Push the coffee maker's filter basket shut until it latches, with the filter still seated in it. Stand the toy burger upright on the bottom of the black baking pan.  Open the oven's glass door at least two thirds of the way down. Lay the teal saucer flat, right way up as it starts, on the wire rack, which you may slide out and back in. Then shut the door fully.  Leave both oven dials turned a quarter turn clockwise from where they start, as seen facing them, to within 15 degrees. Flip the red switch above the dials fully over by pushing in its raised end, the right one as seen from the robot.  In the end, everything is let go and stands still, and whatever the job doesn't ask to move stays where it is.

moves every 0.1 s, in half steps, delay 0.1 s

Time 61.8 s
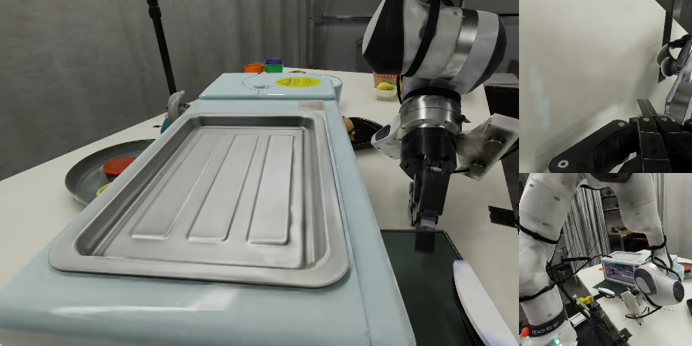C529 R551571322472552420480415451000e599423347

R500410493464566446500
R494390491455576438500
R487380491449580433500
R475384490444582433500
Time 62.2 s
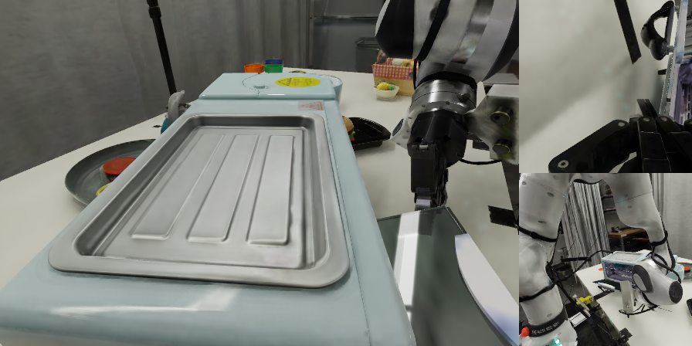C529 R548562322459547422448418478000e603418344

R468392490440584435500
R460406492438586438500
R456418494436588441500
R448434494432586446500
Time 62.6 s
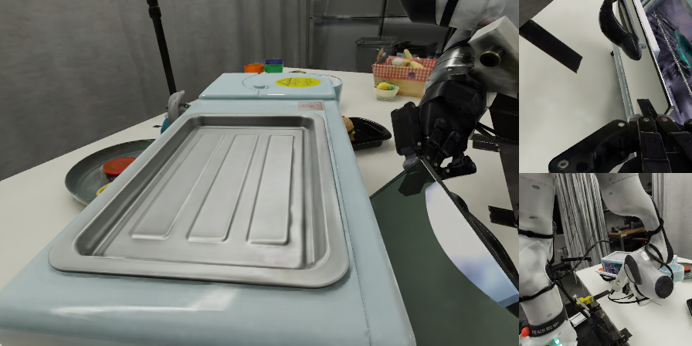C529 R541547322440539430427438528000e609409337

R445444496431586453500
R450462495435574460500
R456476497441564466500
R463486497447556471500
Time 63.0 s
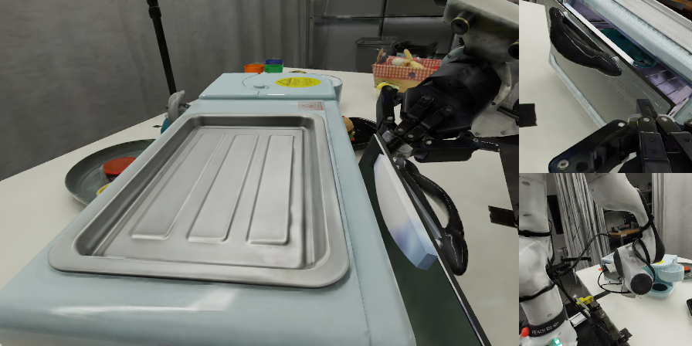C529 R530538322422532447438469573000e613405330

R464494500449552475500
R475500497461538478500
R485506497472526481500
R492510497483514486500
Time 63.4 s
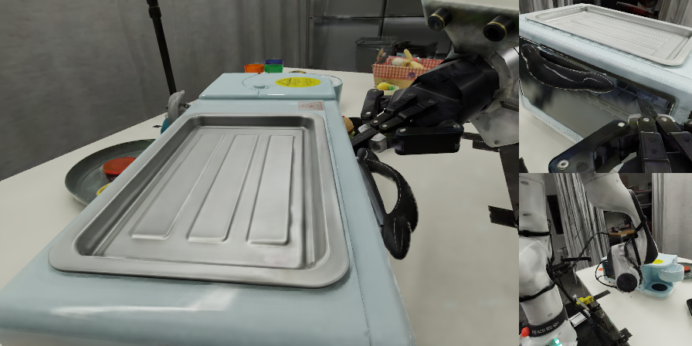C529 R523535322413528460456492590000e613404327

R493512500491508489500
R493512500495506489500
R493512500497504491500
R492512502497504491500
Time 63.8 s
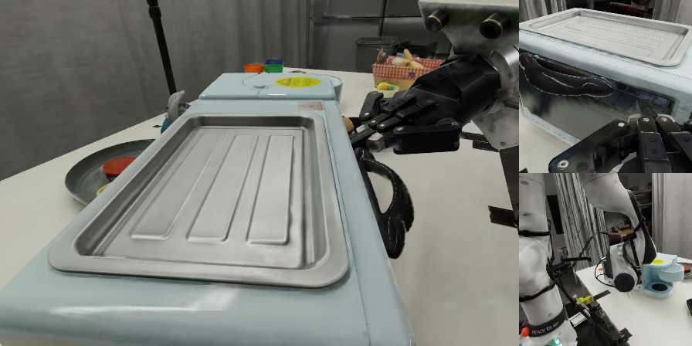C529 R522535322412528462459497591000e613404327

R492512502497504491500
R492512502497504491500
R492512502497504491500
R492512502497504491500
R492510502497504491500
R515508506498504492500
R536504510498502492500
R556500536496510499500
R575496561492518504500
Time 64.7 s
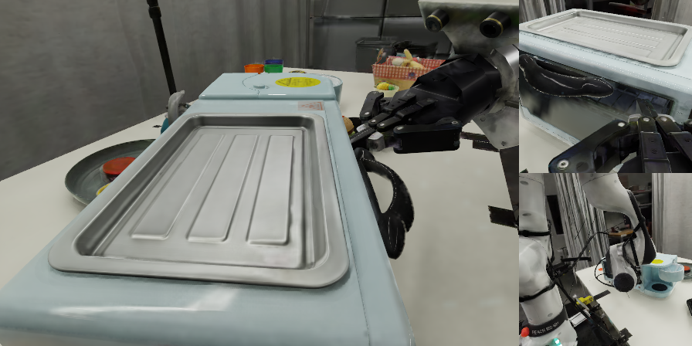C529 R523535323412528462460497592000e613403327

R573498574489524512500
R564502576489526516500
R548508547492516512500
R534518518495508504500
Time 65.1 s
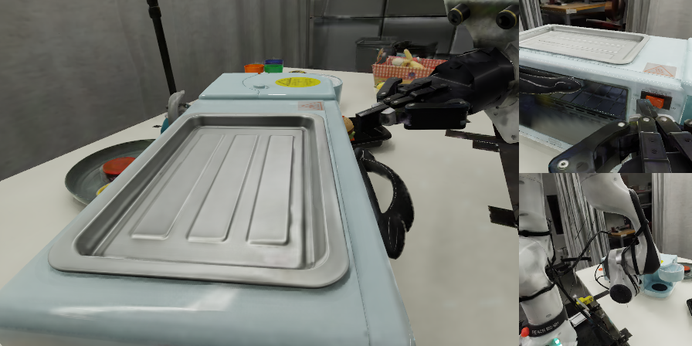C529 R529531334405518473472498596000e616403330

R524524497
R518524488498496496500
R518522488498496496500
R518522488496496495500
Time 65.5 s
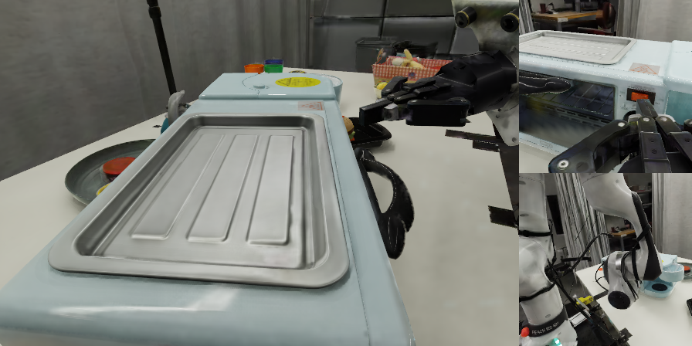C529 R530531337404516476475498597000e616404333

R517522490496498495500
R513516495
R508510498
R504504501
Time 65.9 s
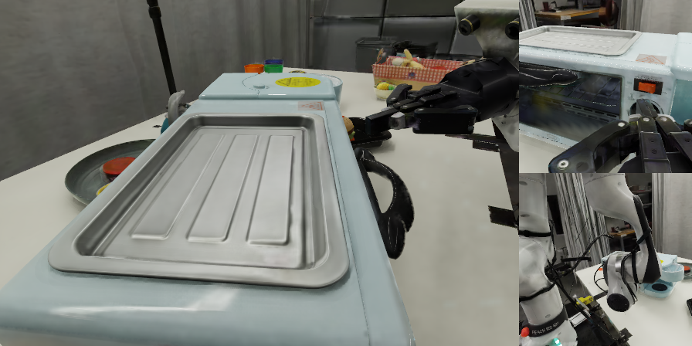C529 R532533335405517475474500597000e616405334

hold
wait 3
R484498501
R470496501
R462496503
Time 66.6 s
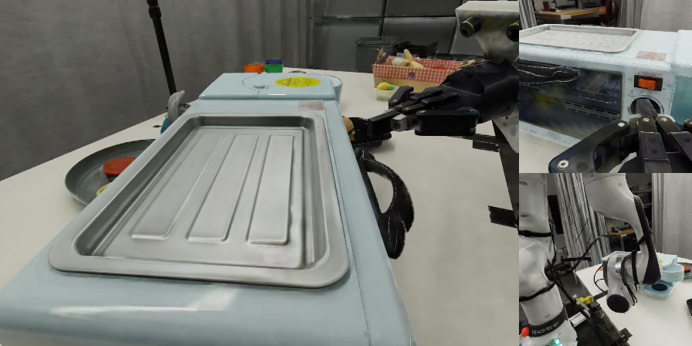C529 R533534335405517474474501597000e616405335

R456498504
R458502505
R461506507
R462510506498504496500
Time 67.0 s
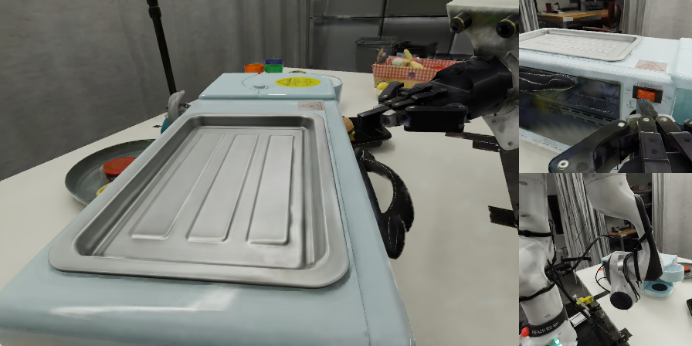C529 R529532335405516473473499596000e615405334

R464510507498504496500
R469512506496504495500
R475512505496504495500
R481512504496504495500
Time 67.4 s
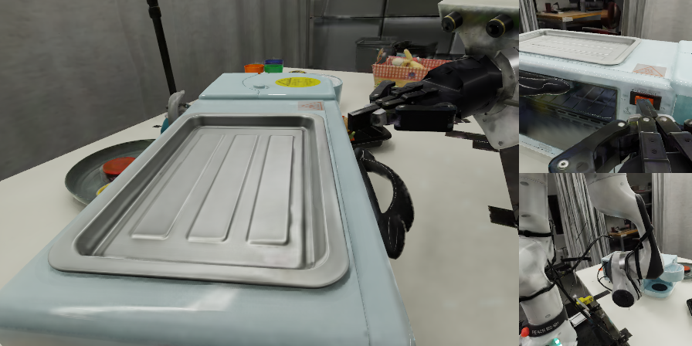C529 R527532336405516473473498596000e614406334

R482512505496504495500
R483510503496504495500
R482510505496504495500
R484508501
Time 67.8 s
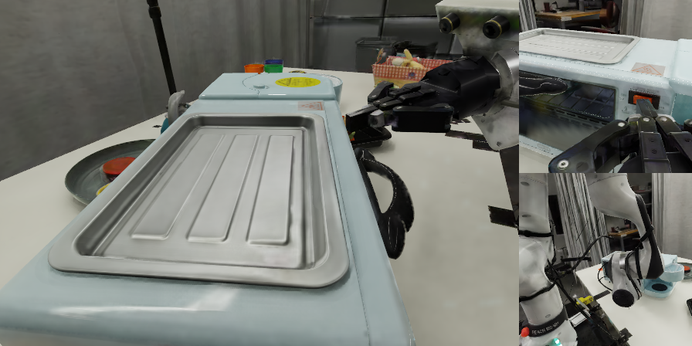C529 R526533336405516474473499596000e614406334

R487504501
R489502502
R490500500
R490498500
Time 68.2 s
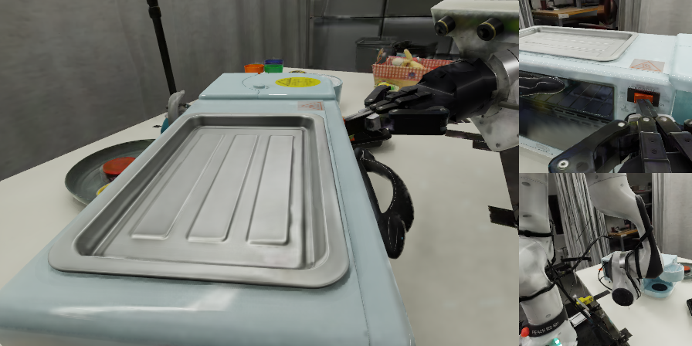C529 R525534336405518475475500597000e613406334

R491498499
R508498498
R525498495
R539508496501510503500
R552520495501520503500
R551534496502536504530
R543540498503544507530
